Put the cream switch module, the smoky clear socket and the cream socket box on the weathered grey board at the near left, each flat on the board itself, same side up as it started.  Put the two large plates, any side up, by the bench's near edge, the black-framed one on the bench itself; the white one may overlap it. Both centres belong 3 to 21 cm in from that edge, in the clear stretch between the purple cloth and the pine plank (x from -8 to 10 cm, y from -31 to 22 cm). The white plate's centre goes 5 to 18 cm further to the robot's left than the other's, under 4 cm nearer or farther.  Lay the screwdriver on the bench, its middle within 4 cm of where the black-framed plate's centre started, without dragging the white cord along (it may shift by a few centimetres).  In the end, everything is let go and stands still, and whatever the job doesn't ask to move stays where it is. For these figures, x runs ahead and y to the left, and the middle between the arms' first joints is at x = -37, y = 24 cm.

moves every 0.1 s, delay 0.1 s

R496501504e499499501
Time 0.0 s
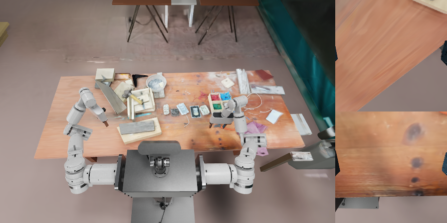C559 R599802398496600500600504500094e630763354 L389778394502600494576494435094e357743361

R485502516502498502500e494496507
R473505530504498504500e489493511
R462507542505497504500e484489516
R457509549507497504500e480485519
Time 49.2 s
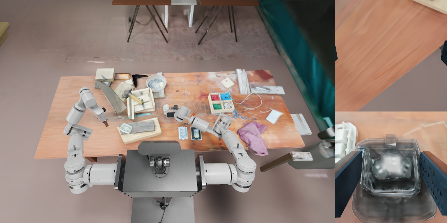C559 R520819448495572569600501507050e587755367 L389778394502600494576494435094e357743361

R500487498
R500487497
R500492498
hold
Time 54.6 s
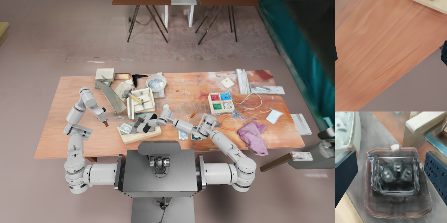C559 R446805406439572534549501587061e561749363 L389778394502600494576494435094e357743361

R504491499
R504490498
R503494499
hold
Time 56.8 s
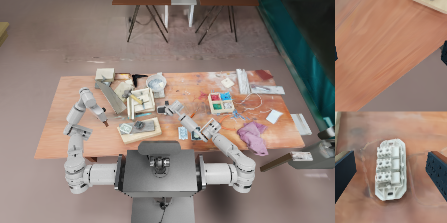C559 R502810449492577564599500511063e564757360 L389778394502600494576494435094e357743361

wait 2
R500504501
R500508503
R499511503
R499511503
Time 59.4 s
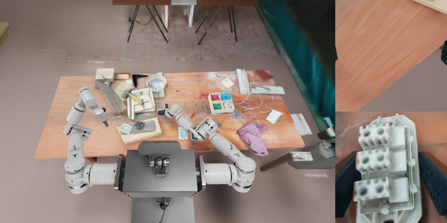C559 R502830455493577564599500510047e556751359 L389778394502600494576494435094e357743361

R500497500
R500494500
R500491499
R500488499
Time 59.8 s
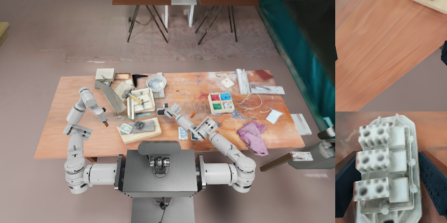C559 R501828455493577564599501510047e557751360 L389778394502600494576494435094e357743361

R501487499
R501488499
R501488499
R500487498
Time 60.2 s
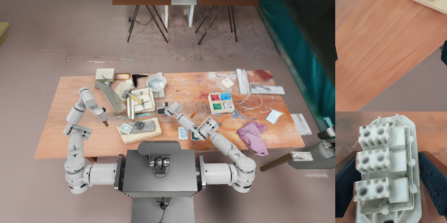C559 R501823455493577564599501510047e559752360 L389778394502600494576494435094e357743361

R500488498
R501488498
R501493499
R500498500
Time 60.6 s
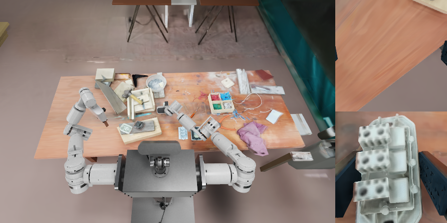C559 R501818454493577564599501510047e561753361 L389778394502600494576494435094e357743361

hold
hold
R491495494500498500490e500501499
R468483476502494502490e500502498
R445474450502488502490e501503498
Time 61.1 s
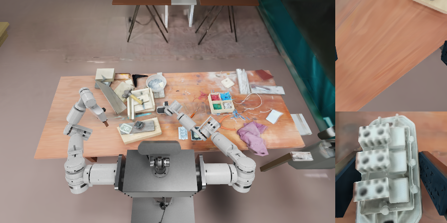C559 R499816451492577564599501512047e561753361 L389778394502600494576494435094e357743361

R436475424501482501490e499502497
R442483409500480500490e500503497
R460494413498482498490e499502498
R481500443498489497490e498500499
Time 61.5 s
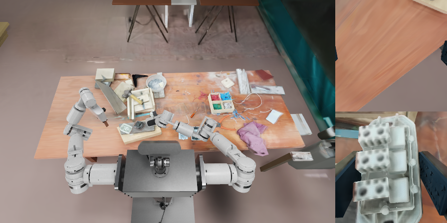C559 R475807419475576560593502537047e562754360 L389778394502600494576494435094e357743361

R494501477500496498490e498500499
R498500496
hold
hold
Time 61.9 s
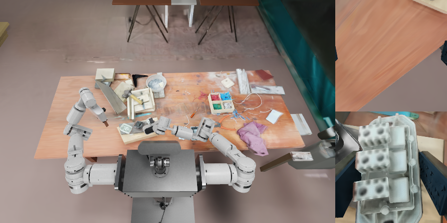C559 R471807408472577557590500544047e561754359 L389778394502600494576494435094e357743361

hold
R500505500
R500511500
R500511500
R500509500
R500506500
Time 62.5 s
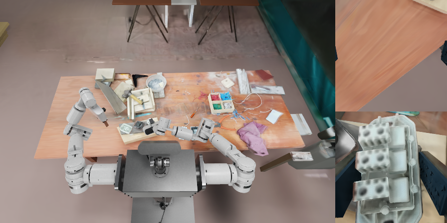C559 R471810408472577558590500543047e561756359 L389778394502600494576494435094e357743361

R500504500
R500502500500500500514
R500501500500500500510
R500500500500500501507
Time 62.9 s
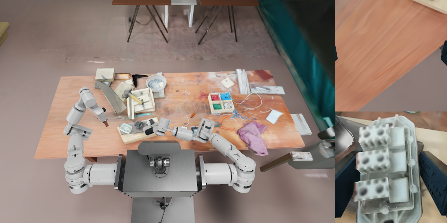C559 R471812408472577558590500543053e561756358 L389778394502600494576494435094e357743361

hold
hold
hold
R500497500
R500494500
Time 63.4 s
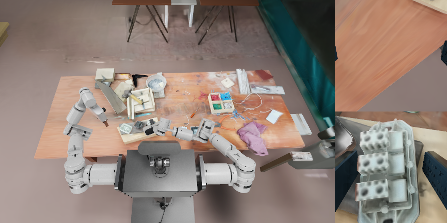C559 R471812408472577558590501543058e561756358 L389778394502600494576494435094e357743361

R500491499
R500490499
R501489499
R501489498
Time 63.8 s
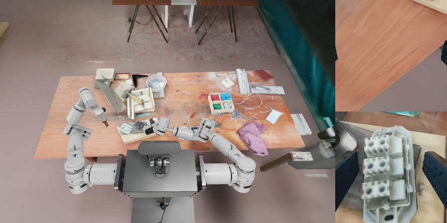C559 R471809408472577558590501543058e561755359 L389778394502600494576494435094e357743361

R501490497500500500507
R502490497500500500507
R502490496
R502490496
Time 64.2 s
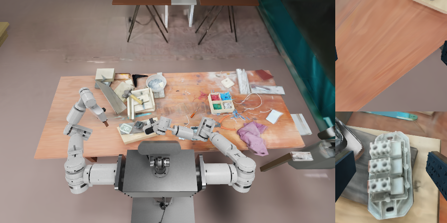C559 R472804407472577558590501544064e561754360 L389778394502600494576494435094e357743361

R501495498
hold
hold
hold
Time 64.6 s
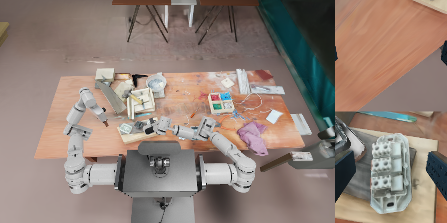C559 R472802406471577558590501544064e563753361 L389778394502600494576494435094e357743361

R517499511498502498500e507497505
R558495535492508493500e527490518
R600482557486512491500e549479529
R616464558484512494500e563472531
R604452545487510499500e560470524
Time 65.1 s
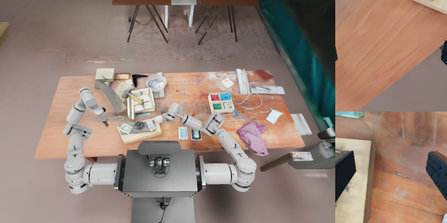C559 R501797422485587548594498533064e574748368 L389778394502600494576494435094e357743361

R567461525493506502500e541478514
R527484510497502501500e517491505
R505497502
hold
